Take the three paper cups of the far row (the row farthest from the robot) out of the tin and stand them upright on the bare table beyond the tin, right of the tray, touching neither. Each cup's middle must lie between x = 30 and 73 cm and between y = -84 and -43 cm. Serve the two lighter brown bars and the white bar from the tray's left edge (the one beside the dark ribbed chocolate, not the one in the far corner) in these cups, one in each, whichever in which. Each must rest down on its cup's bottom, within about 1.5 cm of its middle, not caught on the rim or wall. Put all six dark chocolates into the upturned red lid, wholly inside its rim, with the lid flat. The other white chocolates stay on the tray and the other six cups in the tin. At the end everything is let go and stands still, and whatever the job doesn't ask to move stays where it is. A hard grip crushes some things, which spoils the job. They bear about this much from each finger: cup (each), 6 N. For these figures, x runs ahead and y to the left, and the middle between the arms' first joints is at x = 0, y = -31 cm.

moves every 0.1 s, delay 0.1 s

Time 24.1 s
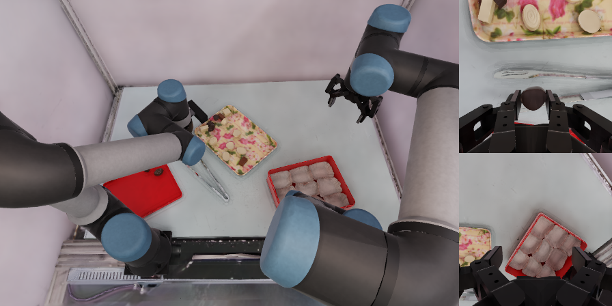C560 R576665378499600497573499431085 L446719383500600499562500422030

L413500437
L417500440
L433508451
L448516462
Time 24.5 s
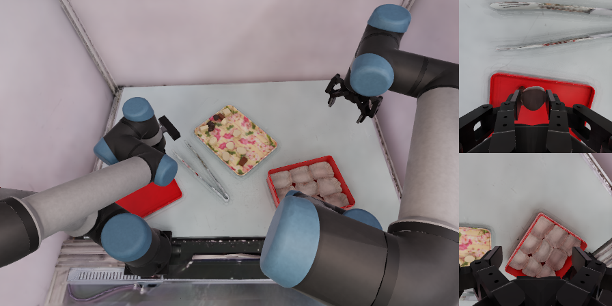C560 R576665378499600497573499431085 L425719367500600500561500421030

L467532475
L480546485
L490545493
L495541497
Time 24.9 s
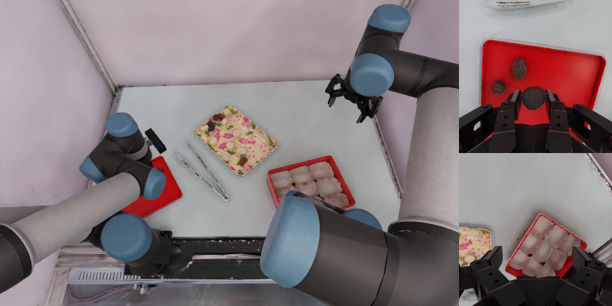C560 R576665378499600497573499431085 L418727362500600500561500421030

L497528498
L498517499
L499509500
L499505500
